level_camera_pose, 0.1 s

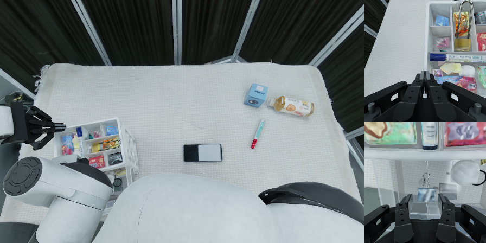R -295 687 2, -6 99 -11, 98 8 19, 42. L -379 588 207, 42 85 33, 23 25 -94, 1. Camera 851, 1 93 36, 100 -1 0
R426672251494599489598508519042 L405647302542585533523525406001

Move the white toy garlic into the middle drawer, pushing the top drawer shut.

R431663254493600502600507505048 L406648301543585531523524406000
